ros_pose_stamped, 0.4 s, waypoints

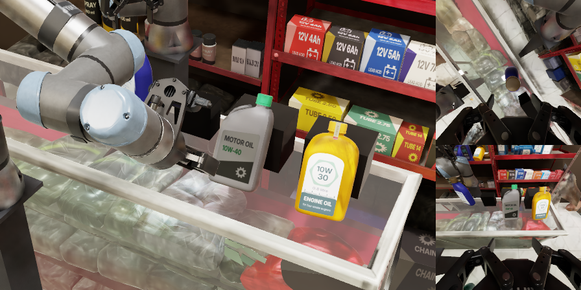R 451 -327 229, 0 67 -74, 100 0 0, 87. L 97 53 240, -2 -3 -100, 55 84 -3, 88. Camera 838 -1043 894, -33 72 -61, 90 44 3
right_pose: {position: {x: 0.4505, y: -0.3267, z: 0.2291}, orientation: {x: -0.660, y: -0.660, z: -0.254, w: 0.255}}
right_gripper: {position: 0.0874}
left_pose: {position: {x: 0.0974, y: 0.0526, z: 0.2399}, orientation: {x: -0.286, y: -0.958, z: 0.016, w: 0.006}}
left_gripper: {position: 0.0876}

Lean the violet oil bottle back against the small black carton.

right_pose: {position: {x: 0.4503, y: -0.3268, z: 0.2291}, orientation: {x: -0.660, y: -0.659, z: -0.254, w: 0.255}}
right_gripper: {position: 0.0875}
left_pose: {position: {x: 0.0823, y: 0.0653, z: 0.2370}, orientation: {x: -0.290, y: -0.957, z: -0.002, w: 0.002}}
